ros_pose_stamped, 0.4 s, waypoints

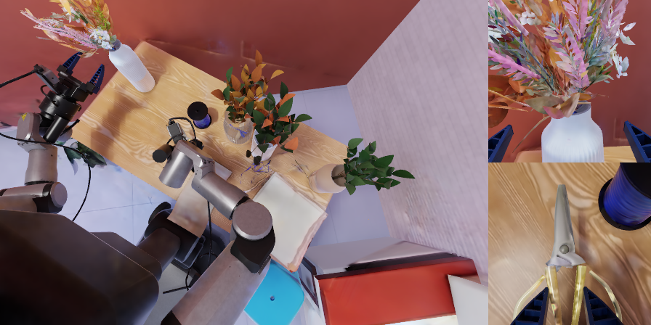R 377 89 89, 29 40 -87, 80 -60 -1, 29. L 456 490 257, 99 -5 12, -5 -100 0, 95. Camera 290 -219 850, 18 10 -98, 48 -88 0
right_pose: {position: {x: 0.3775, y: 0.0891, z: 0.0895}, orientation: {x: -0.864, y: -0.433, z: -0.228, w: 0.118}}
right_gripper: {position: 0.0294}
left_pose: {position: {x: 0.4564, y: 0.4899, z: 0.2574}, orientation: {x: 0.662, y: -0.017, z: 0.749, w: 0.019}}
left_gripper: {position: 0.0953}

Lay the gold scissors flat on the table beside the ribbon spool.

right_pose: {position: {x: 0.3917, y: 0.0947, z: 0.0627}, orientation: {x: -0.864, y: -0.433, z: -0.229, w: 0.119}}
right_gripper: {position: 0.0000}
left_pose: {position: {x: 0.4564, y: 0.4900, z: 0.2575}, orientation: {x: 0.663, y: -0.017, z: 0.748, w: 0.019}}
left_gripper: {position: 0.0957}
